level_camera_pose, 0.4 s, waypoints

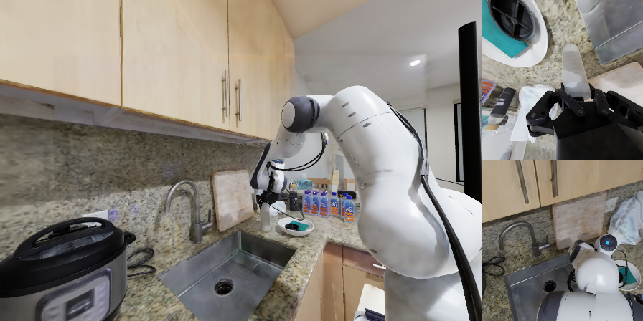R 146 285 975, -12 84 53, -97 1 -23, 56. Camera 590, 0 -1 100, 100 2 0
R536571494488584553403501477056

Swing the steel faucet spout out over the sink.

R536571494487584553403500477088
